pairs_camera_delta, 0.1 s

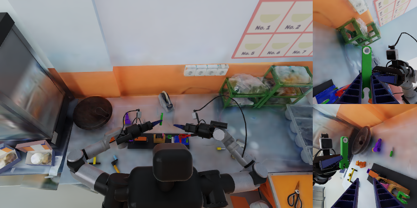R 127 139 1171, -87 -20 44, 44 8 90, 26. L 27 109 1160, 87 -38 30, 29 -10 -95, 16. Camera 1320, 1 -53 -85

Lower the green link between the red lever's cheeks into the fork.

R: position x=+10 y=+10 z=+4 rotation rx=+3.3 ry=+2.7 rz=-3.3 grip=+1 | L: position x=+9 y=+7 z=+10 rotation rx=+12.3 ry=-6.1 rz=+7.5 grip=-16
